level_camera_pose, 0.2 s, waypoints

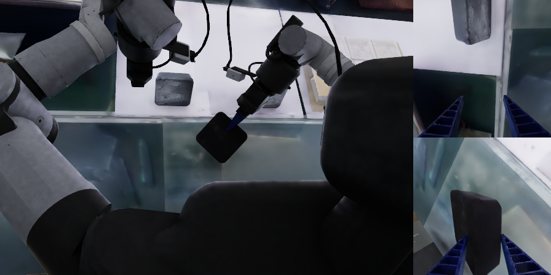R 218 769 411, -45 83 -33, 56 55 62, 45. L -48 665 479, -1 97 24, 8 24 -97, 55. Camera 867, 17 89 42, 98 -18 0
R554692353455583467556555562045 L488666370499597524508524403055

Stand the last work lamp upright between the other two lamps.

R553689360471592475548537579020 L488666370499597523508523403056
